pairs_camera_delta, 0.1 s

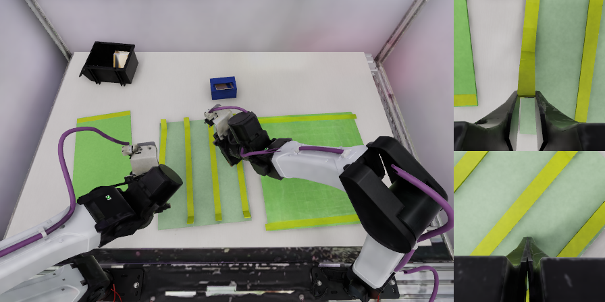R -10 -2 770, -54 -16 82, 69 -65 33, 0. L -181 111 663, -12 -20 97, 99 -14 9, 16. Camera 709, 1 -45 -89

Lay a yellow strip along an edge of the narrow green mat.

R: position x=+10 y=+17 z=+10 rotation rx=-3.0 ry=+2.4 rz=-1.3 | L: position x=+6 y=+8 z=-3 rotation rx=-13.5 ry=+3.2 rz=+1.6 grip=-15
